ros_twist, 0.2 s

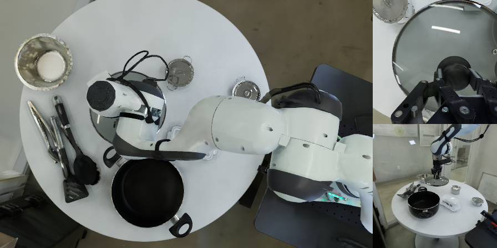R 709 68 190, -1 -1 -100, -23 97 -1, 47. Camera 486 94 1393, 3 -4 -100, -93 -38 -1

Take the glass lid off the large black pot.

twist: {linear: {x: 0.048, y: -0.054, z: -0.093}, angular: {x: 0.00, y: 0.00, z: 0.00}}
gripper: {position: 0.007}
